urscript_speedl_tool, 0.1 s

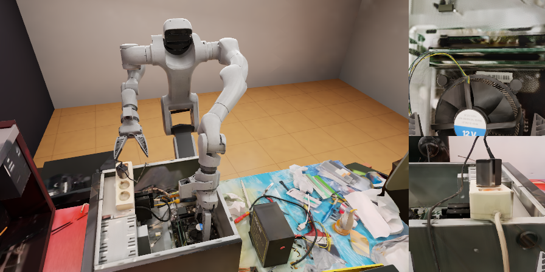R -306 712 888, 18 35 -92, -98 0 -20, 119. L -11 839 620, -10 96 -28, -27 25 93, 110. Base. Camera 896, 0 56 83, 100 0 0

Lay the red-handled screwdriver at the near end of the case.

speedl(in_tool([0.000, 0.000, 0.000, 0.00, 0.00, 0.00]), a=5) # right
rq_move(3) # right
speedl(in_tool([0.030, -0.024, -0.156, 0.00, 0.00, 0.00]), a=5) # left
rq_move(18) # left
set_base([0.000, 0.000, 0.00])
